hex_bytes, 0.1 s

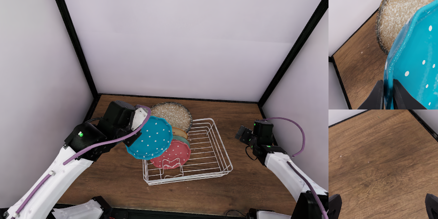R 437 706 475, 27 63 73, 88 14 -45, 88. L -104 521 390, 19 66 73, 72 40 -56, 9. Camera 859, 2 74 67, 100 -2 0

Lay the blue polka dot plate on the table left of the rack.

8008008008008008000007B979580A7EE7D97A8FFF
